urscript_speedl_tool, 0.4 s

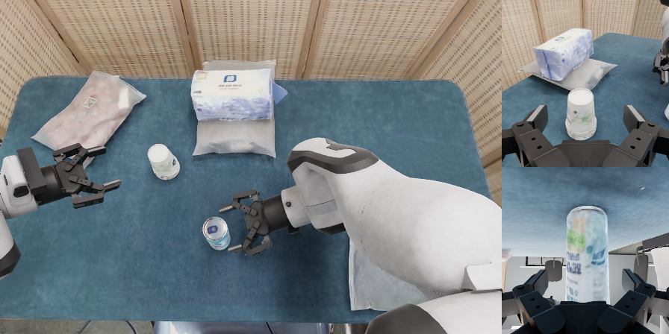R -46 775 150, -90 38 -23, 25 1 -97, 85. L -310 695 278, 80 37 48, 52 0 -86, 85. Camera 862, 1 93 37, 100 -1 0

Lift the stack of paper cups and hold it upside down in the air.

speedl(in_tool([0.001, 0.003, -0.094, 0.00, 0.07, -0.01]), a=5) # right
rq_move(0) # right
speedl(in_tool([-0.100, 0.012, 0.094, 0.13, 0.11, -0.05]), a=5) # left
rq_move(0) # left
